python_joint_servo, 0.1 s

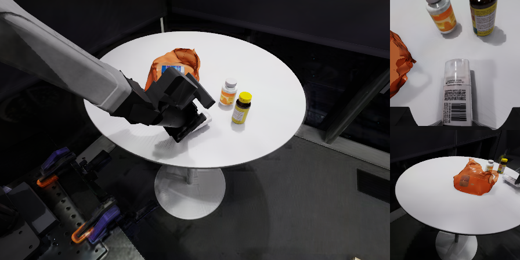R joints -22 111 59 6 -16 5, 429 -117 35, 72 1 -70, -24 -93 -26, 42. Camera 133 -361 472, 55 36 -75, 60 -80 5
arm.servo_j([-0.380, 1.932, 1.022, 0.100, -0.278, 0.092])
arm.gripper.move(0.042)

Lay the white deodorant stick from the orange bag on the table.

arm.servo_j([-0.383, 1.961, 1.010, 0.144, -0.281, 0.089])
arm.gripper.move(0.000)
